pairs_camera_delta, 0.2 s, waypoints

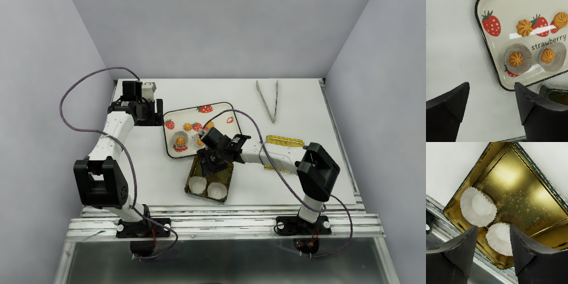R -18 119 931, -45 31 84, 82 -25 52, 46. L -237 -79 950, 15 -7 99, 99 0 -16, 62. Camera 952, 0 -50 -86

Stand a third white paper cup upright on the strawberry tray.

R: position x=-5 y=+4 z=-14 rotation rx=-0.4 ry=-3.4 rz=+1.2 grip=-1 | L: position x=+0 y=+0 z=+0 rotation rx=-0.4 ry=-0.2 rz=-0.2 grip=+1
